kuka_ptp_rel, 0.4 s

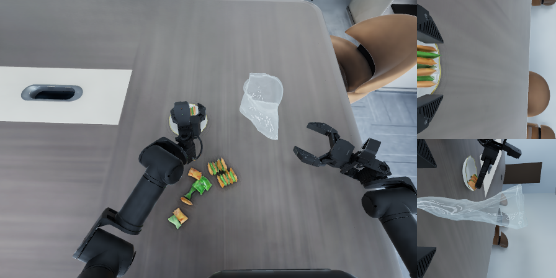R joints 9 -45 1 -89 -41 -9 52, 489 -268 95, 60 79 -16, 80 -60 0, 108. L joints -24 19 -31 -97 45 33 45, 639 126 55, 88 8 -47, 9 -100 0, 77. Camera 161 54 756, 43 -1 -90, -2 -100 0

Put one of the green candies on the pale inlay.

L: PTP_REL {A1 5.76, A2 6.12, A3 4.25, A4 -18.65, A5 9.06, A6 10.07, A7 6.16}
L: GRIP(71.7)
